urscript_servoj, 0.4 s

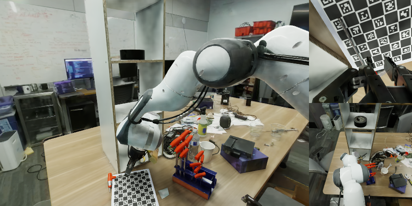R joints 11 50 4 -100 44 162 -76, 672 183 68, 21 31 -93, -74 67 5, 21. Camera 82 436 628, 78 -56 -29, -58 -81 0
servoj([0.1973, 0.8794, 0.0627, -1.7486, 0.7766, 2.8205, -1.3254])
rq_move(188)

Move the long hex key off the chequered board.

servoj([0.2181, 0.8879, 0.0505, -1.7324, 0.8707, 2.8331, -1.4968])
rq_move(186)
